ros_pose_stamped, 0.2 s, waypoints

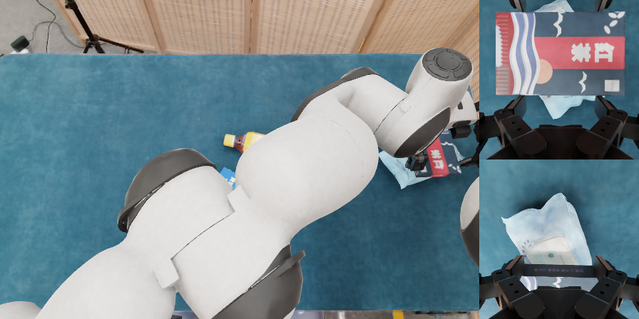R 551 -459 111, -6 35 -93, -99 -16 0, 85. L 531 -341 110, 4 -24 -97, -99 -16 0, 85. Camera 157 4 855, 36 5 -93, 13 -99 0
right_pose: {position: {x: 0.5509, y: -0.4585, z: 0.1110}, orientation: {x: -0.750, y: 0.636, z: 0.138, w: 0.117}}
right_gripper: {position: 0.0849}
left_pose: {position: {x: 0.5310, y: -0.3405, z: 0.1096}, orientation: {x: 0.757, y: -0.642, z: 0.093, w: 0.082}}
left_gripper: {position: 0.0850}

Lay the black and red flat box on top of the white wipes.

right_pose: {position: {x: 0.5536, y: -0.4544, z: 0.0972}, orientation: {x: -0.750, y: 0.634, z: 0.147, w: 0.121}}
left_pose: {position: {x: 0.5367, y: -0.3508, z: 0.0979}, orientation: {x: 0.757, y: -0.641, z: 0.100, w: 0.082}}
